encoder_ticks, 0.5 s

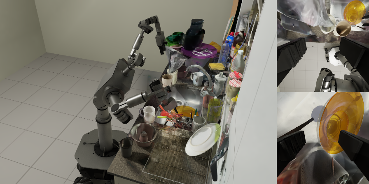R joints 74 71 -36 -96 91 52 -22, 638 -88 -62, 38 26 -89, 73 50 46, 72. L joints 55 -53 -137 -84 -134 105 -47, 523 359 293, 25 -5 -97, -16 -99 1, 72. Base. Head -2 42. Camera 553 -1678 1236, -10 82 -56, 99 12 0
2889,2861,1644,953,3086,2642,1797,72,2677,1442,491,1092,525,3237,1510,72,0,0,2048,2026,2525

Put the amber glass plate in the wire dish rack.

2862,2869,1634,971,3065,2631,1805,30,2677,1442,491,1092,525,3237,1510,72,0,0,2048,2027,2524
